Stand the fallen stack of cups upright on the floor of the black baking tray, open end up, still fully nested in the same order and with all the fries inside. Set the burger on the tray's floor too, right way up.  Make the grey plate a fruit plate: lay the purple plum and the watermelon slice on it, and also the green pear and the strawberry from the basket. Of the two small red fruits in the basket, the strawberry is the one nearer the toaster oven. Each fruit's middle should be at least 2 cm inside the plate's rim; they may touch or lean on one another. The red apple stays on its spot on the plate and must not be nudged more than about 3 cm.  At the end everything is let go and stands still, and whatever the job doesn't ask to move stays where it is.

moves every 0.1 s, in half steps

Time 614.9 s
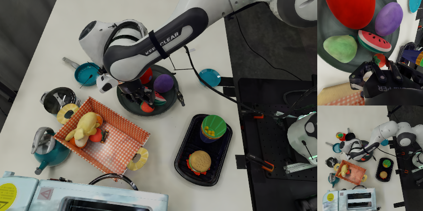C562 R493675338542589481585454474039e573565347

R487524516507494507490
R485522517507494507490
R485516517508494509490
R483510517508494509490
R483506517510494509490
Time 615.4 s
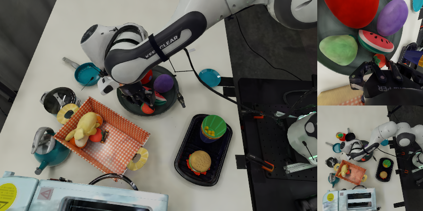C562 R493677337543588481585454474039e572566347

R485504519509494507490
R485504517509494507490
R488502514507496505490
R492498512505498505490
R497494509
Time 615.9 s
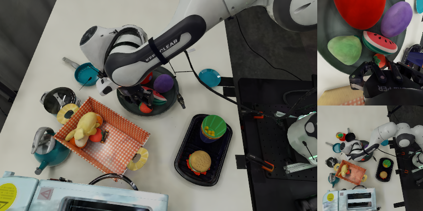C562 R491679339540590485587457475039e572566346

R501494506
R505494503
R506496499
R508498497
R508500497
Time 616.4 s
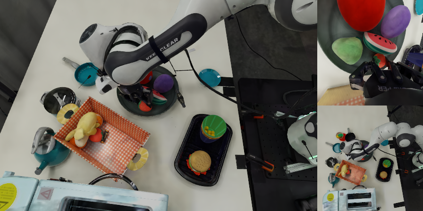C562 R490678340539591485587458474039e572565346

R506502497
R504502497
hold
hold
hold
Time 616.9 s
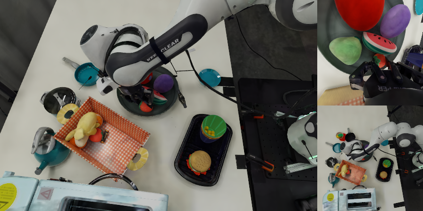C562 R491678340540591486587458475039e572565346

hold
R500498500500500500526
R500496500500500500526
R498496500500500498526
R498494500500500498520
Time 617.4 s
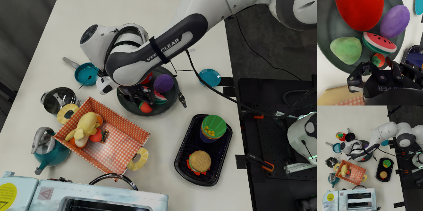C562 R491678340540591486587458475058e572564346

R494484501498500498513
R488472504498500498505
R477444508498500498508
R467416510498500498506
R463390506497500496510
